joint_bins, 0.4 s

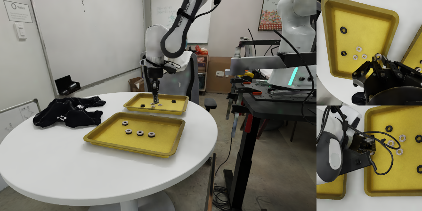R joints 13 46 -4 -110 6 156 -5, 600 87 68, 1 -1 -100, -17 99 -1, 23. Camera 403 872 342, 21 -91 -36, -97 -22 -1

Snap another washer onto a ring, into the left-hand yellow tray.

144 132 127 146 127 114 145 1
